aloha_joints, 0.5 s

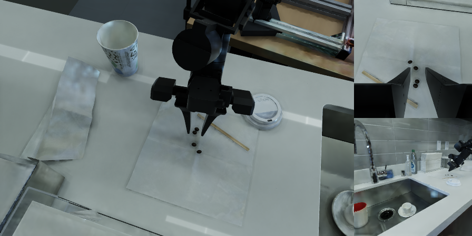R joints -31 130 124 -50 -11 -17, 505 -267 51, 57 -12 -81, -20 -98 1, 24. Camera 720 -320 516, -46 3 -89, 3 100 2
[-0.543, 2.266, 2.172, -0.880, -0.189, -0.291, 0.28]

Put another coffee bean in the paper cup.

[-0.534, 2.308, 2.176, -0.843, -0.186, -0.288, 0.28]
